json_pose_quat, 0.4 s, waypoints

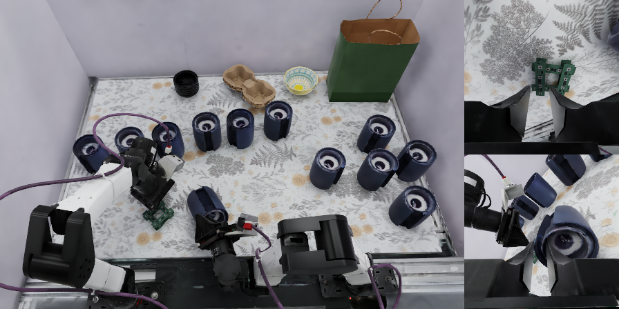R 170 88 108, 98 20 0, 14 -67 -73, 18. L 249 241 53, 20 -14 -97, -67 -74 -3, 31. Camera -178 11 952, 54 -1 -84, -6 -100 -3
{"right": {"position": [0.170, 0.088, 0.108], "rotation": [0.346, -0.673, 0.215, -0.618], "gripper": 0.018}, "left": {"position": [0.249, 0.241, 0.053], "rotation": [0.032, 0.926, -0.356, 0.120], "gripper": 0.031}}

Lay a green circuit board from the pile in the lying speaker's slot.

{"right": {"position": [0.167, 0.098, 0.081], "rotation": [0.359, -0.684, 0.199, -0.603], "gripper": 0.000}, "left": {"rotation": [0.031, 0.926, -0.357, 0.118]}}
